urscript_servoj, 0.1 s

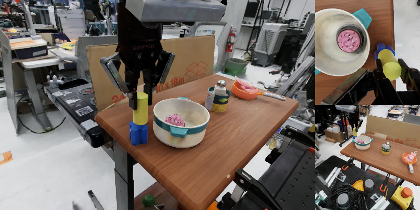R joints 15 23 11 -117 -7 137 30, 531 256 100, -3 -1 -100, 0 100 -1, 30. Camera 268 428 264, 68 -55 -48, -60 -79 6
servoj([0.2543, 0.4086, 0.1976, -2.0372, -0.1212, 2.3951, 0.5271])
rq_move(168)

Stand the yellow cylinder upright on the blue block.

servoj([0.2574, 0.4175, 0.1932, -2.0620, -0.1372, 2.4580, 0.5401])
rq_move(255)
